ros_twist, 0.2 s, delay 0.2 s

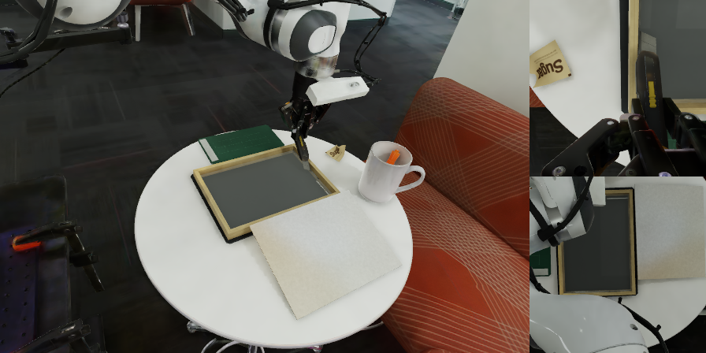R 735 171 82, 0 1 -100, -100 -4 0, 25. Camera 326 -390 551, 37 64 -67, 90 -43 9

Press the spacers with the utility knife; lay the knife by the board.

twist: {linear: {x: -0.001, y: 0.000, z: 0.003}, angular: {x: 0.02, y: 0.01, z: -0.02}}
gripper: {position: 0.001}
